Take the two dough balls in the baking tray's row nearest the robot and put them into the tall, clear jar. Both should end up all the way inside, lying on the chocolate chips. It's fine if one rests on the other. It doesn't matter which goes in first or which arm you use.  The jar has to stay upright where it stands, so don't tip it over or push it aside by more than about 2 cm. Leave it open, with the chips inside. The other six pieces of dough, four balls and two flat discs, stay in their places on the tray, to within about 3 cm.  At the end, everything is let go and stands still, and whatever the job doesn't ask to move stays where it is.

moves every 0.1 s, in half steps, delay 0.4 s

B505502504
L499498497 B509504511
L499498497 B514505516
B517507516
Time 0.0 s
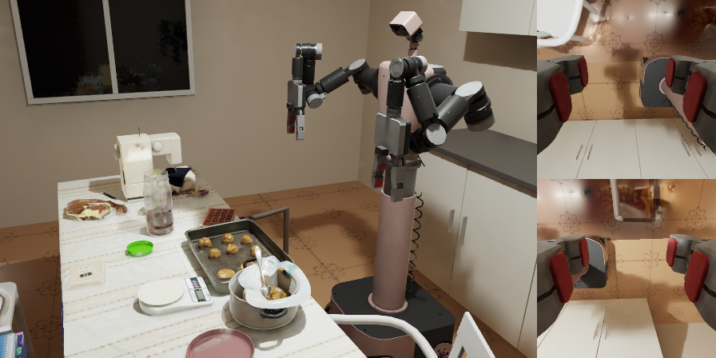C521 R534659823499600501470498595105e551606849 L602656621500600501471499596104e630603607 E500543

B517508520
B517508521
B517508522
B517508522
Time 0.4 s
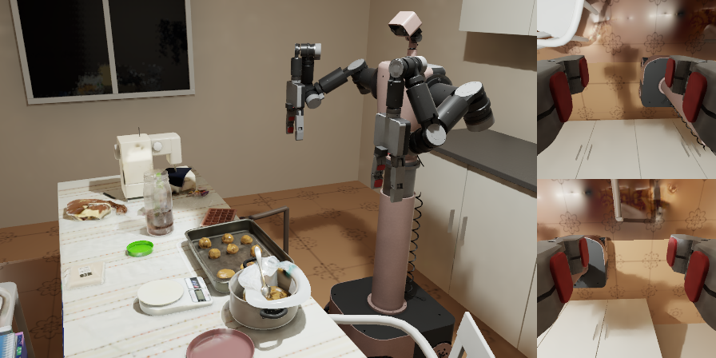C521 R532659821499600501469498595106e549606847 L602656619500600501470499595106e630603606 E500543

B517508522
B517508522
B517508522
B518508521
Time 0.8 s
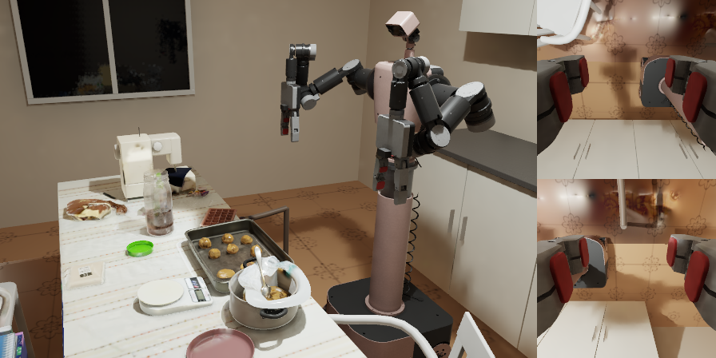C521 R526659813499600501465498594106e541606840 L603656614500600501466499594106e632603602 E500543

B518507521
B518507521
B517508522
B517508522
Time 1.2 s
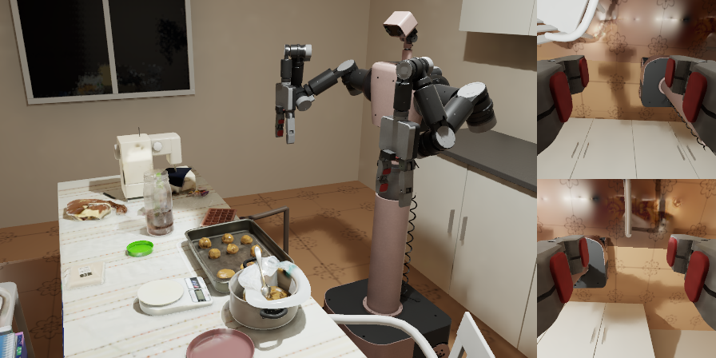C521 R520659804499600501462498592106e534606832 L605656609500600501462499593106e634603598 E500543

B517508522
B517508522
B517508522
B517508521
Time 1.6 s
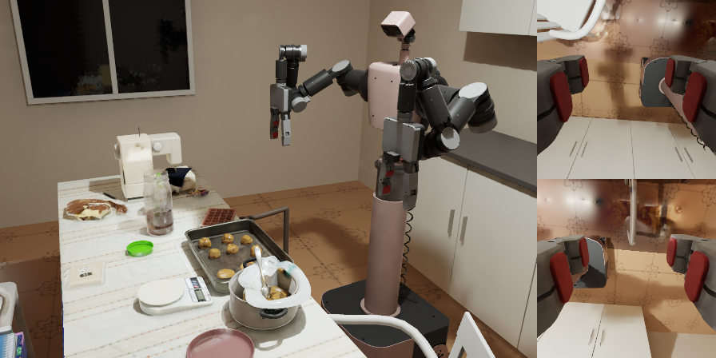C521 R514659796499600501458498591106e527606824 L607656605500600501459499591106e636603595 E500543

B517508521
B518507521
B518507522
B518507522
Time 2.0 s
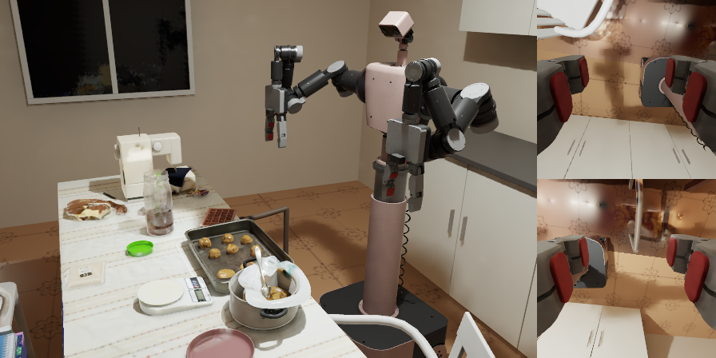C521 R508659787499600501454498589106e520606816 L609656600500600501455499589106e639603591 E500543

B517508522
B517508522
B517508522
B517508521
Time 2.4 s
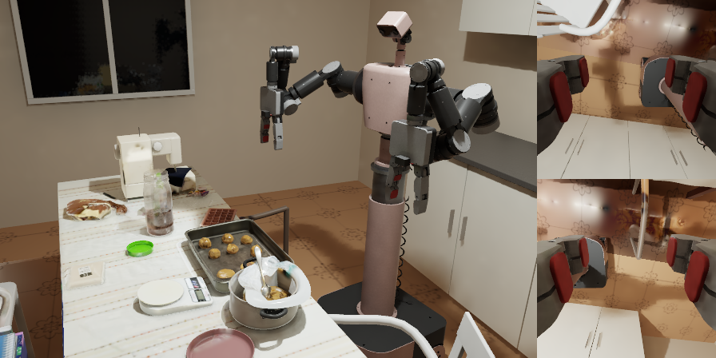C521 R503659778499600501451498587106e514606807 L611656595500600501452499587106e642603588 E500543

B518508521
B518508521
B518507522
B517507522
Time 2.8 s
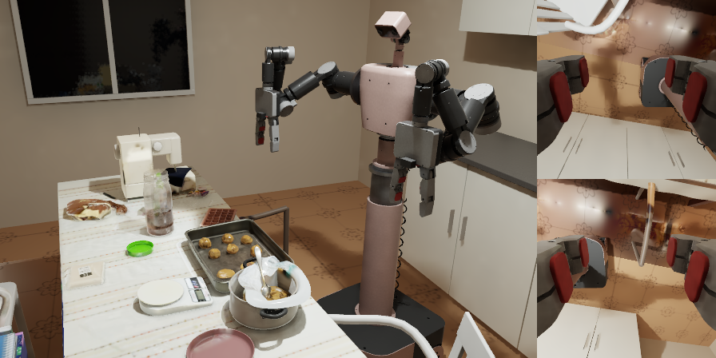C521 R498659769499600501447498585106e508606798 L614656590500600501448499585106e645603584 E500543

B517507522
B517508522
B517508522
B518508522
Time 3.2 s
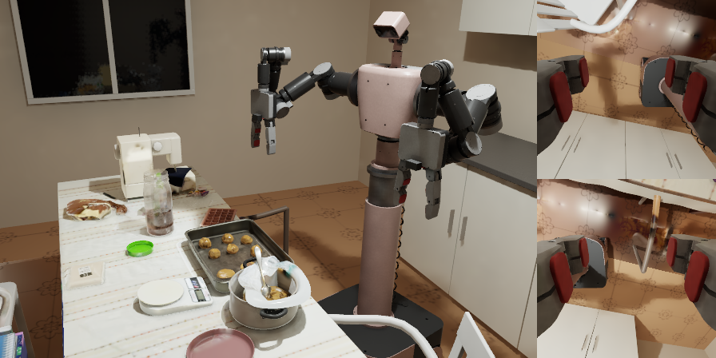C521 R494659760499600501444498583106e503606789 L617656586500600501445499583106e648603581 E500543

B518508522
B518507521
B518507521
B517507522
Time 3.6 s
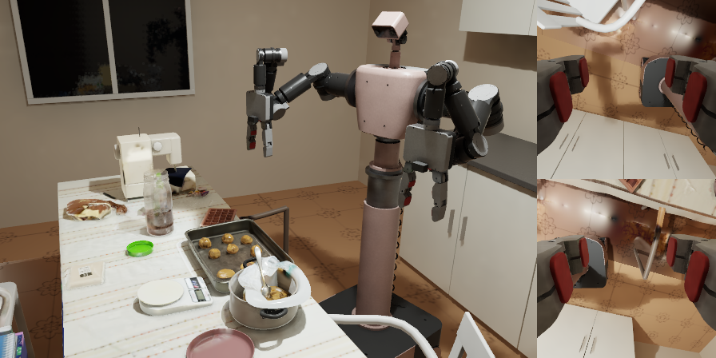C521 R490659750499600501440498580106e497606780 L620656582500600501441499581106e651603578 E500543

B517508522
B517508522
B517508522
B518508522
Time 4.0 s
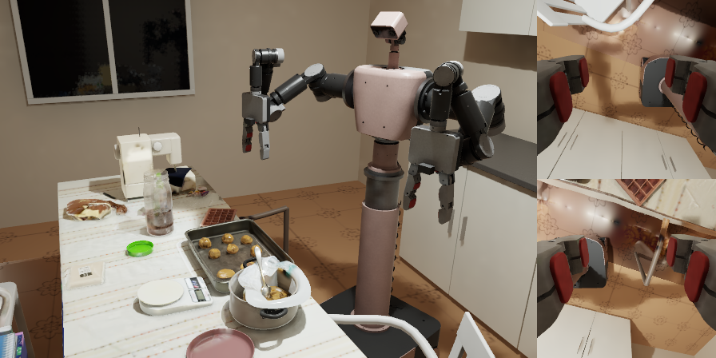C521 R486659741498600501437498578106e493606771 L623656577500600501438499578106e654603575 E500543

B518507521
B518507521
B518507521
B517508522
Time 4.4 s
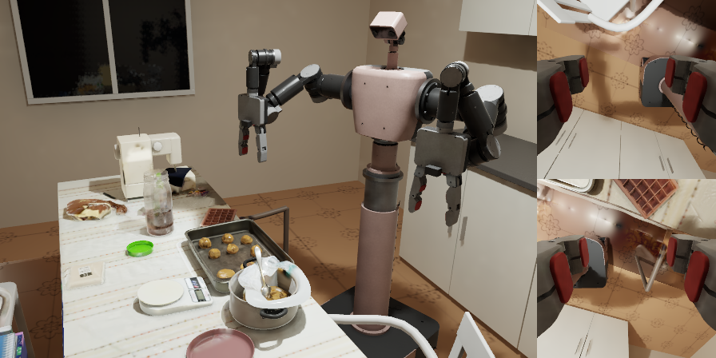C521 R483659731498600501434498575106e488606761 L626656573500600501435499576106e657603572 E500543

B517508522
B517508522
B518507522
B518507522
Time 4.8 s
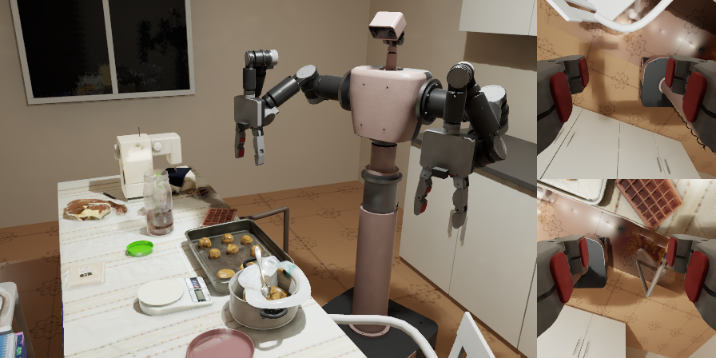C521 R480659721498600501431498573106e484606752 L630656569500600501432499573106e661603569 E500543

B518507521
B518507521
B517507522
B517508522
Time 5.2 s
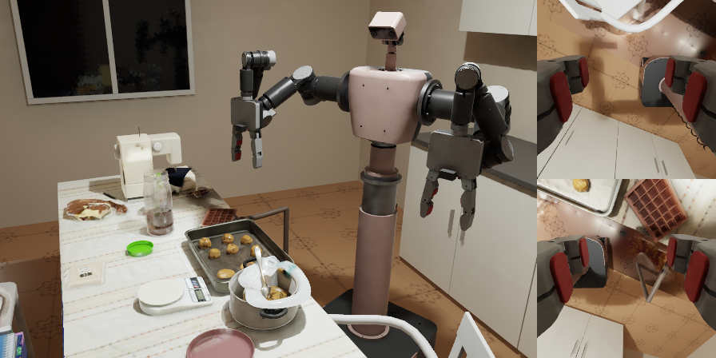C521 R478659711498600501428498570106e480606742 L634656565500600501429499570106e665603567 E500543

B517508522
B517508522
B518507521
B518507521
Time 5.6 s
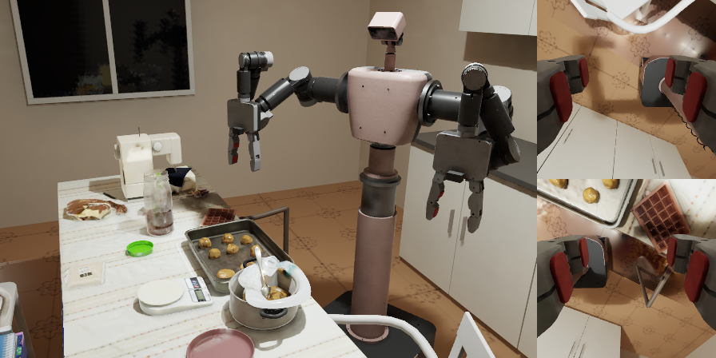C521 R476659701498600501426498567106e477606732 L637656562500600501426499567106e668603564 E500543

B518507521
B518507522
B518507522
B517507522
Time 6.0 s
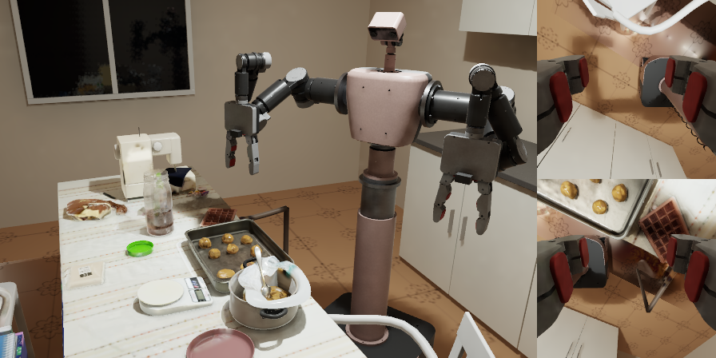C521 R475659690498600501423498564106e474606721 L641656558500600501423499564106e672603562 E500543

B517507522
B517507522
B518507522
B518508522
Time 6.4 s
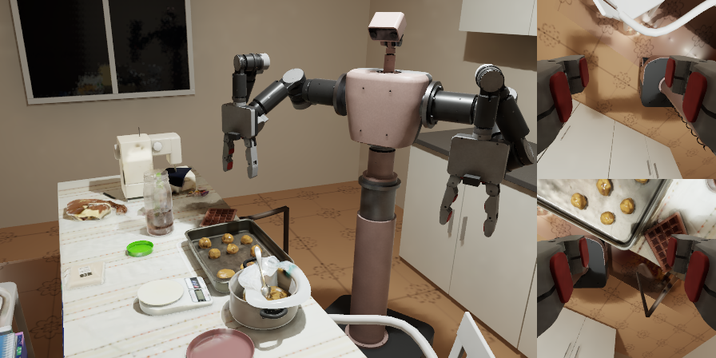C521 R473659680498600500420498560106e472606711 L645656555500600501421499561106e676603560 E500543

B513506516
B509504510
B504502506
hold
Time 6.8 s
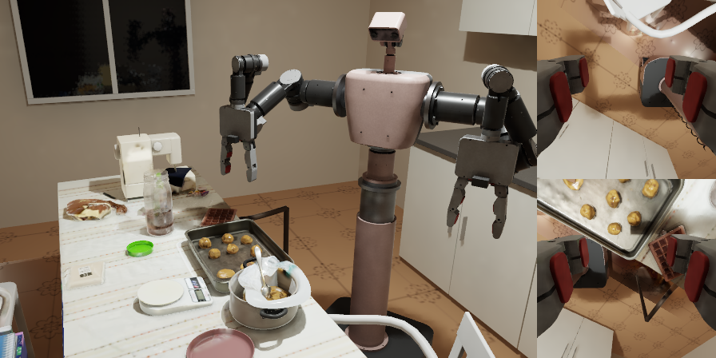C521 R472659670498600500418498557106e470606701 L649656552500600501418499558106e680603558 E500543

hold
hold
hold
R504520500500506500472
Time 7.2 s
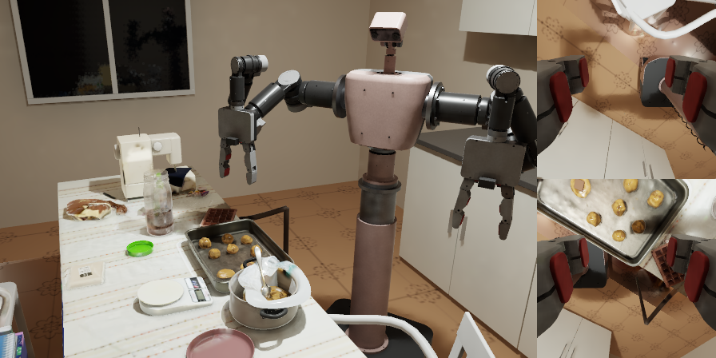C521 R472659664498600500417498555106e469606695 L652656550500600501417499556106e682603557 E500543

R507538500500512500472
R513558501500518500507e488530536
R514572500500522500500e487534546
R513584509502526499500
R518592505502530499506
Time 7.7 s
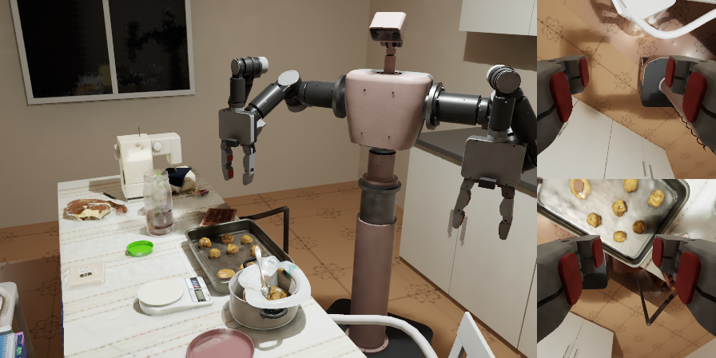C521 R473662663498600500418499558075e469608696 L652656550500600501417499556106e683603557 E500543

R518596503502530499500
R518596503501528497500
R515594505501528497500
R510590505502528499500
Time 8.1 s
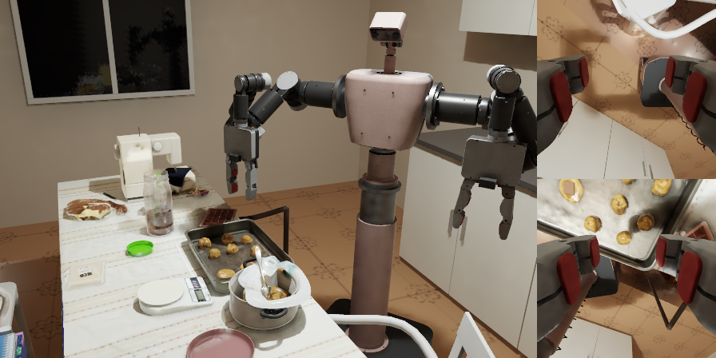C521 R476677663499600500430499572078e469618703 L653656550500600501417499556106e683603557 E500543

R506576506502524499500
R505564504500518500500
R502546503500510500500
R503532505
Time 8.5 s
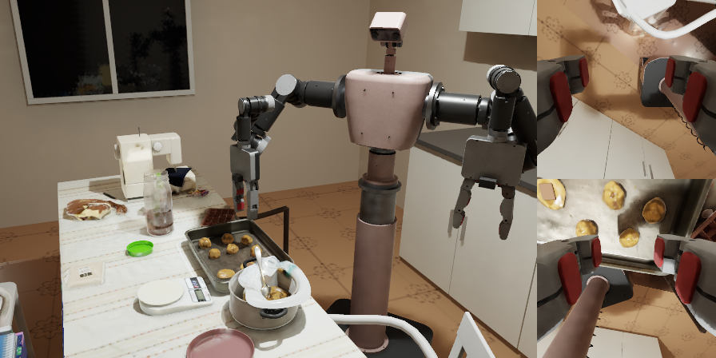C521 R479697662500600499447500585077e474630709 L653656550500600501417499556106e683603557 E500543

R501516502
R499504503
hold
hold
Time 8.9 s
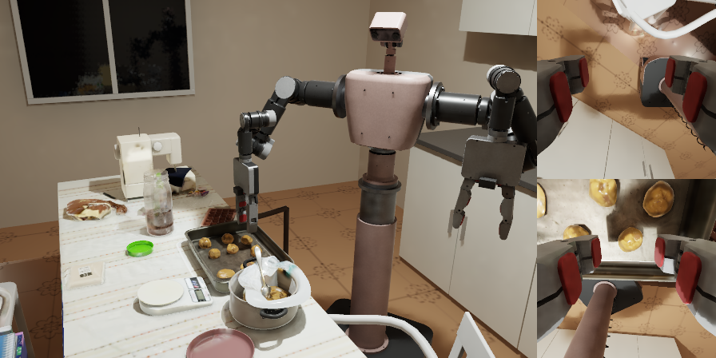C521 R480709663500600499457501590079e477636714 L652656550500600501417499556106e683603557 E500543

hold
hold
R500500500500500500505
hold
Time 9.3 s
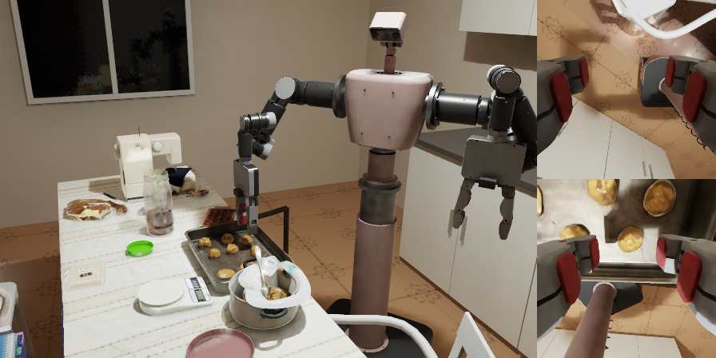C521 R480710663500600499457501590079e477637715 L652656550500600501417499556106e683603557 E500543

hold
R500500500500500500505
hold
hold
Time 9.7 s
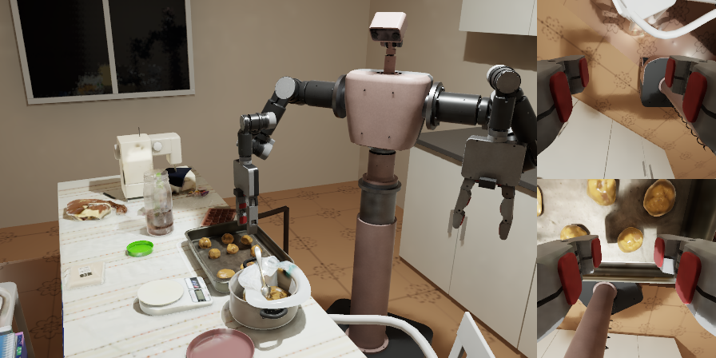C521 R480710663500600499457501590076e477637715 L652656550500600501417499556106e683603557 E500543

hold
hold
hold
R500500500500500500505
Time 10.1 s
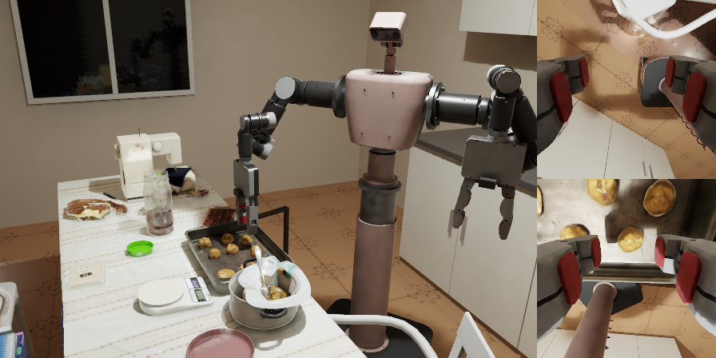C521 R480710663500600499457501590079e477637715 L652656550500600501417499556106e683603557 E500543

hold
hold
R500502500500500500507
hold
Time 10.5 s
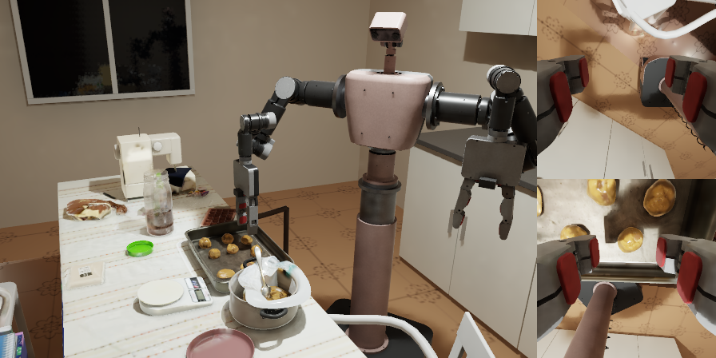C521 R480710663500600499457501590079e477637715 L652656550500600501417499556106e683603557 E500543

hold
R500500500500500500506
hold
hold
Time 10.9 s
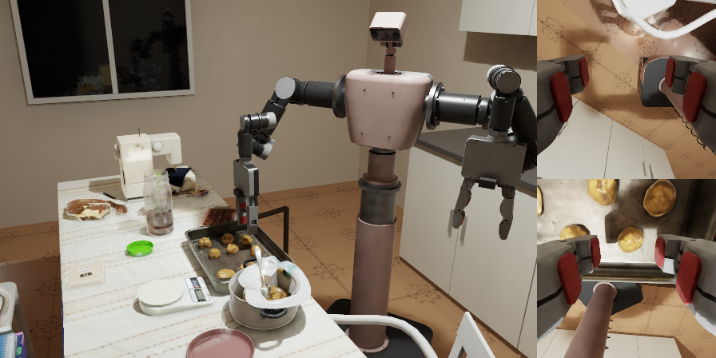C521 R480710663500600499457501590076e477637715 L652656550500600501417499556106e683603557 E500543

R500500500500500500507
hold
hold
R500500500500500500506
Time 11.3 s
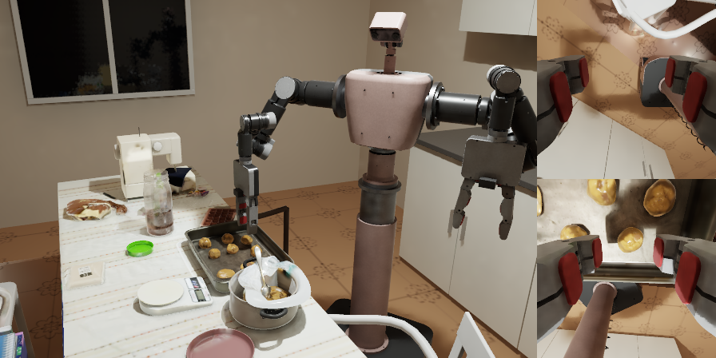C521 R480710663500600499457501590077e477637715 L652656550500600501417499556106e683603557 E500543

hold
hold
R500500500500500500506
R499516503500500500487
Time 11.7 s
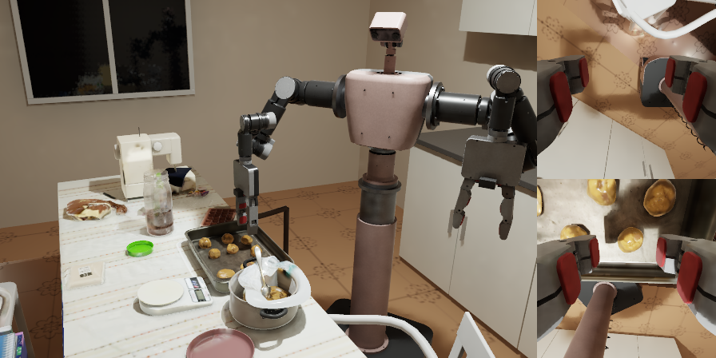C521 R480710663500600499457501590080e477637715 L652656550500600501417499556106e683603557 E500543

R497534507500502500490
R498544508502502499511
R500546507
R500540504
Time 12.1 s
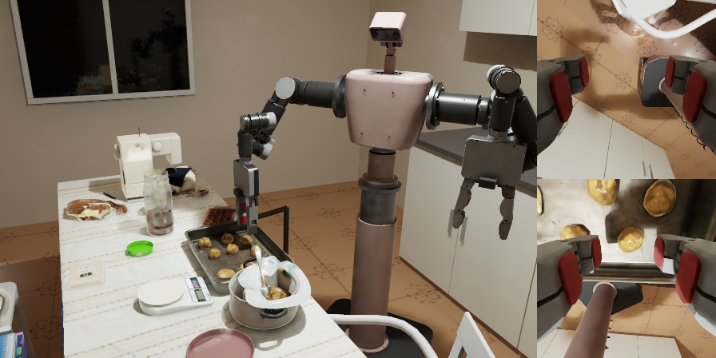C521 R480710663500600499457501590064e478637716 L653656550500600501417499556106e683603557 E500543

R500534504
R499524503
R499516503
R501510502500500500506
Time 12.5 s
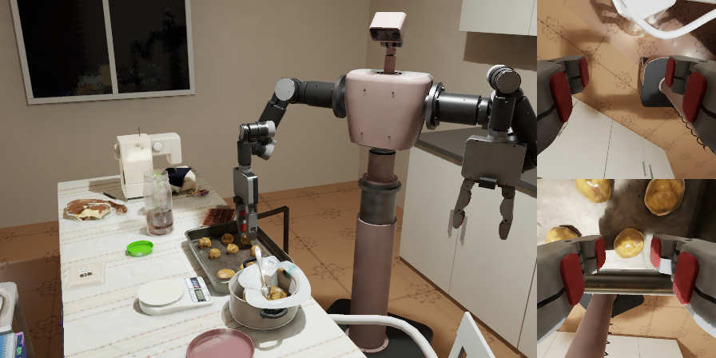C521 R480719663501600500458501591067e479639719 L653656550500600501417499556106e683603557 E500543

R501508502
R500504500500500500460
R500502500500500500461
hold
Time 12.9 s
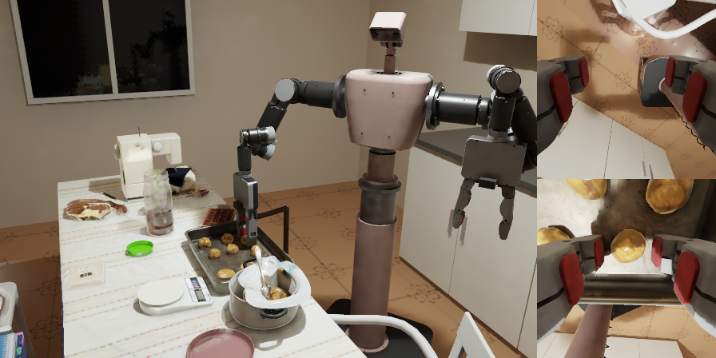C521 R480724664501600500458501591067e480640721 L653656550500600501417499556106e683603557 E500543

R500500500500500500512
hold
hold
R500500500500500500505
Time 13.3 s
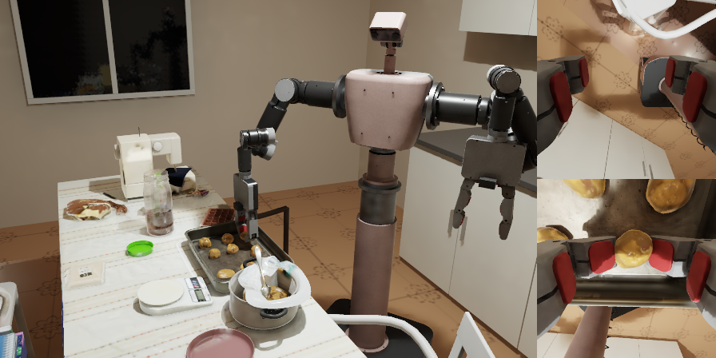C521 R480724664501600500458501591020e480641721 L652656550500600501417499556106e683603557 E500543

hold
hold
hold
hold
hold
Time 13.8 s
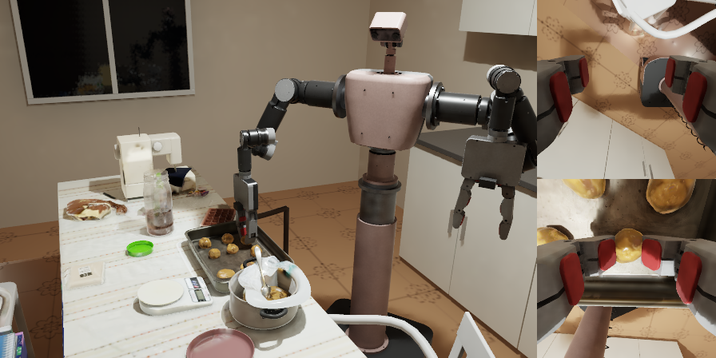C521 R480724664501600500458501591022e480641721 L652656550500600501417499556106e683603557 E500543

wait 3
R498486501
R500472500
R501456497
R499442498
R498450497
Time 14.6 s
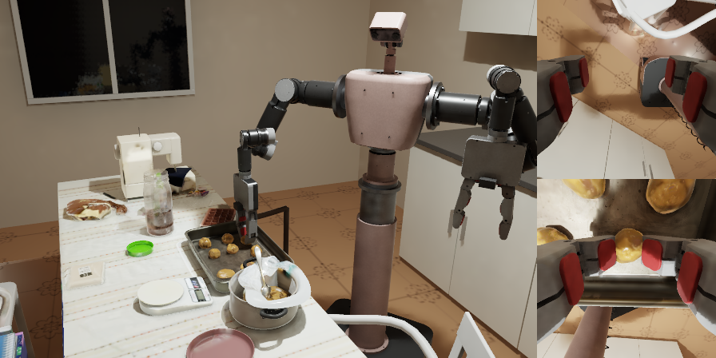C521 R480724664501600500458501591022e480640721 L653656550500600501417499556106e683603557 E500543

R500462496e503496479
R499480498e506502487
R502494496
hold
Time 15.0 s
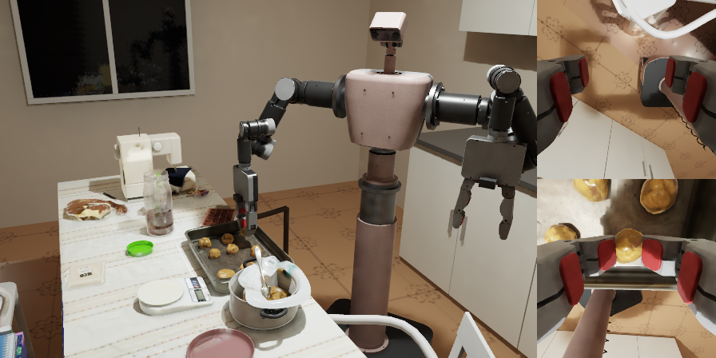C521 R480715665501600500458500591022e478638718 L653656550500600501417499556106e683603557 E500543

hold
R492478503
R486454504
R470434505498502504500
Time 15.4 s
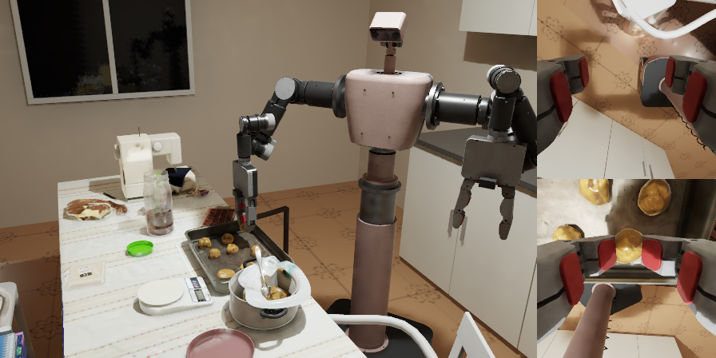C521 R479711665501600500458500591022e478638716 L653656550500600501417499556106e683603557 E500543

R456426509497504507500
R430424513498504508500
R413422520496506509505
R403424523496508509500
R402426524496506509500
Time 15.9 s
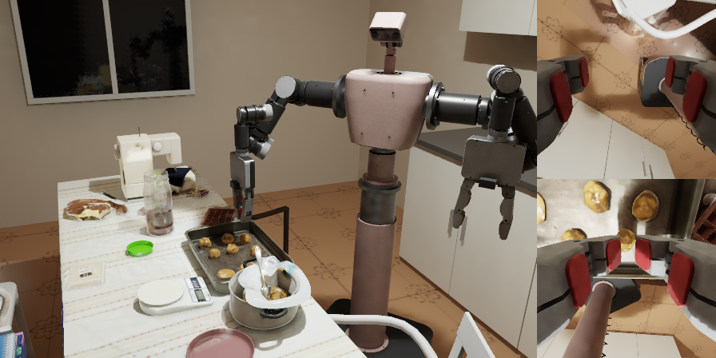C521 R475701666499600500459500591019e475633714 L653656550500600501417499556106e683603557 E500543

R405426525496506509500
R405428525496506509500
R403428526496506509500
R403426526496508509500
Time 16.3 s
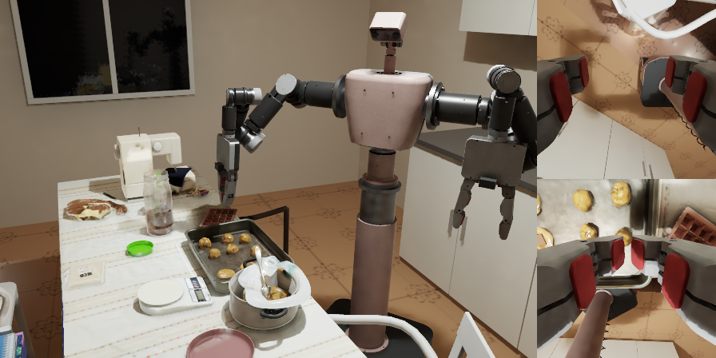C521 R457685670493600498462499592020e468623715 L653656550500600501417499556106e683603557 E500543

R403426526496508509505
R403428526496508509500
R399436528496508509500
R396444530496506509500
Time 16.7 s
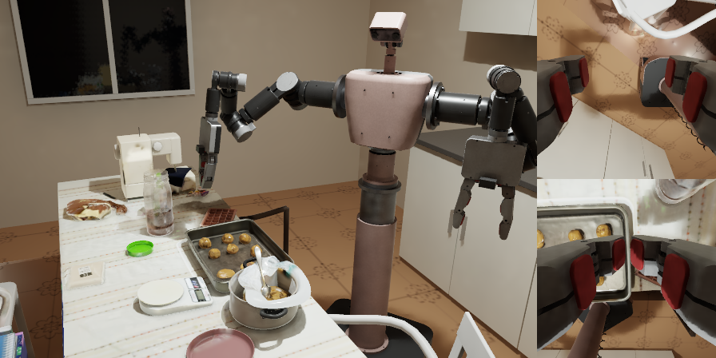C521 R437670675486599496465499594020e462611719 L653656550500600501417499556106e683603557 E500543

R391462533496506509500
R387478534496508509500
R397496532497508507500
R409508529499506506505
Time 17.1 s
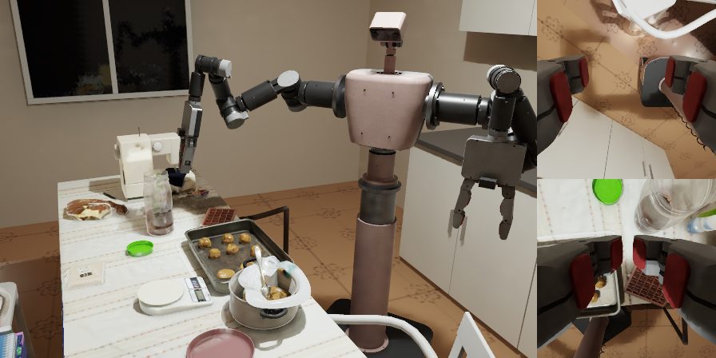C521 R416656680479598494469499595022e458598723 L653656550500600501417499556106e683603557 E500543

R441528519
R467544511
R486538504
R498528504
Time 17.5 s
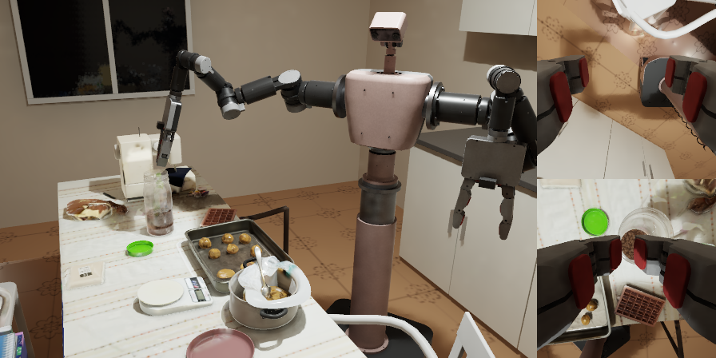C521 R393653686473596493473500596023e457590726 L653656550500600501417499556106e683603557 E500543

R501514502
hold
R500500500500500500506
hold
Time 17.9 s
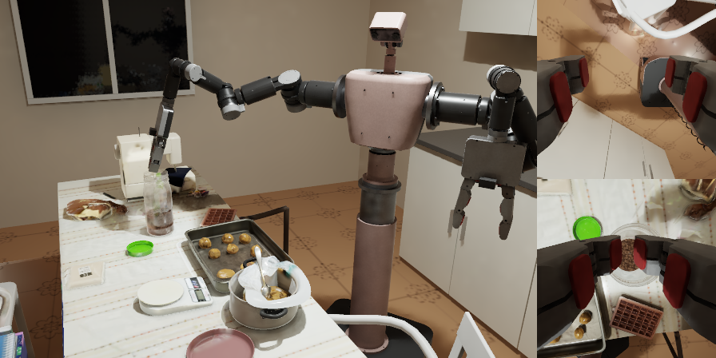C521 R386660689472596493474499597022e457590726 L652656550500600501417499556106e683603557 E500543

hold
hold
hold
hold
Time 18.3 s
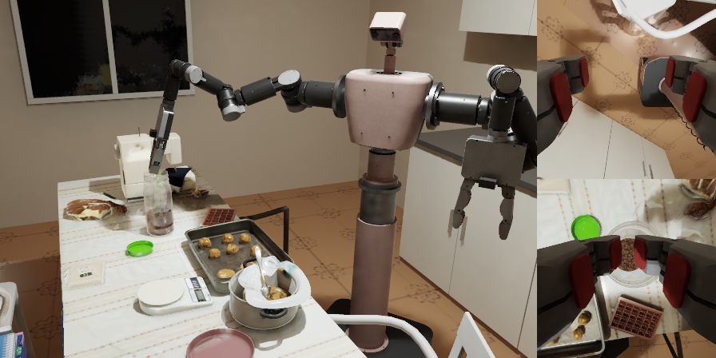C521 R387661689472596493474499597021e457591727 L652656550500600501417499556106e683603557 E500543

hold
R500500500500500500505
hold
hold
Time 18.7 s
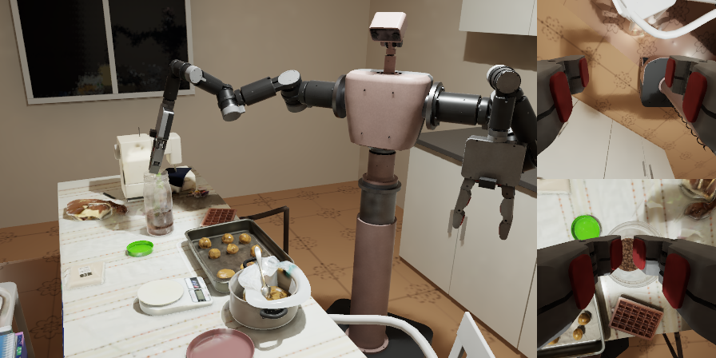C521 R387661689472596493474499597020e457591727 L652656550500600501417499556106e683603557 E500543

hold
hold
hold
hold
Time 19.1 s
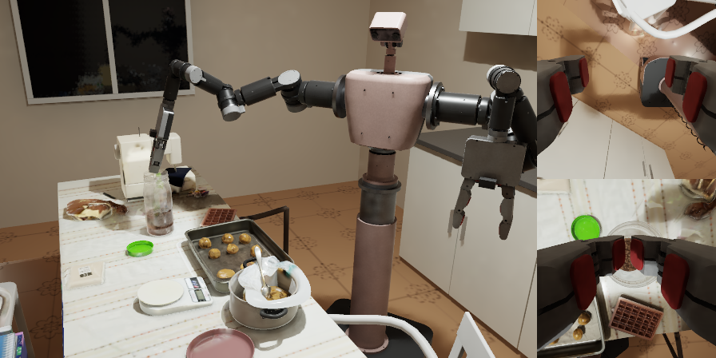C521 R387661689472596493474499597020e457591727 L652656550500600501417499556106e683603557 E500543

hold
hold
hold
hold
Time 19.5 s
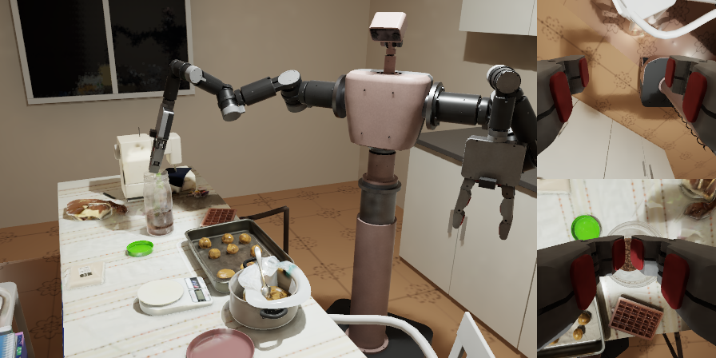C521 R387661689472596493474499597020e457591727 L652656550500600501417499556106e683603557 E500543

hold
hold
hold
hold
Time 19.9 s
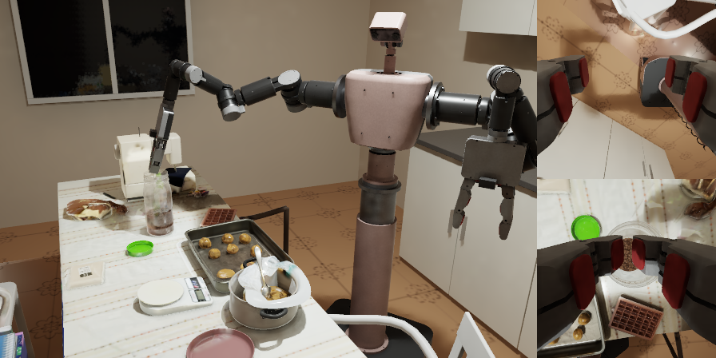C521 R387661689472596493474499597022e457591727 L652656550500600501417499556106e683603557 E500543

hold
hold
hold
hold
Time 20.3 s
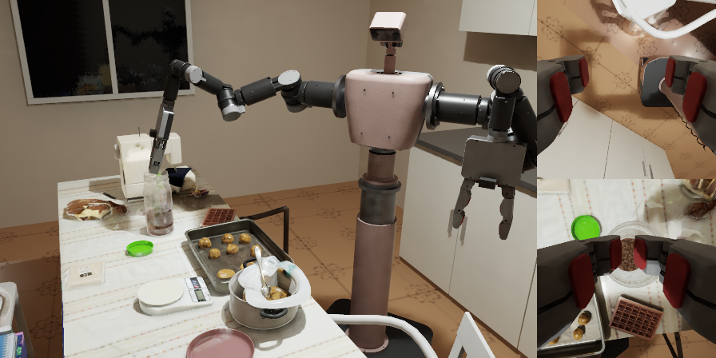C521 R387661689472596493474499597023e457591727 L652656550500600501417499556106e683603557 E500543

hold
hold
hold
hold
